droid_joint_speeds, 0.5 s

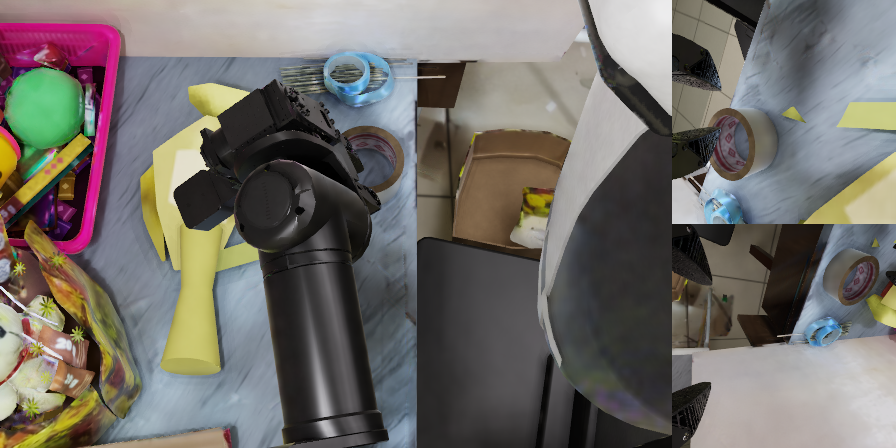R joints 88 -23 15 -132 18 10 -47, 23 -292 103, 69 -38 -62, 10 -80 59, 92. L joints -37 9 -68 -91 149 -16 88, 256 -134 88, -34 -27 -90, 59 -81 2, 36. Camera 203 253 967, 8 -35 -93, -98 -22 0

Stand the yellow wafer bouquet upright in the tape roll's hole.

[0.00, 0.00, 0.00, 0.00, 0.00, 0.00, 0.00, 0.00, -0.44, 0.02, -0.27, 0.29, 0.31, 0.73, 0.00, 0.52]
